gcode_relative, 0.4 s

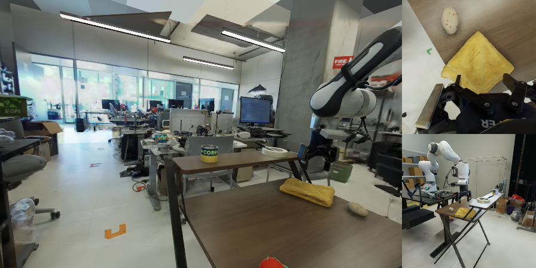R 677 -177 106, 1 1 -100, 36 93 1, 89. Camera 292 517 329, 90 -40 -16, -40 -91 6

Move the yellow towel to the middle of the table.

G91 G1 X6.6 Y0.3 Z0.2 A0.0 B0.0 C0.0 S88.8
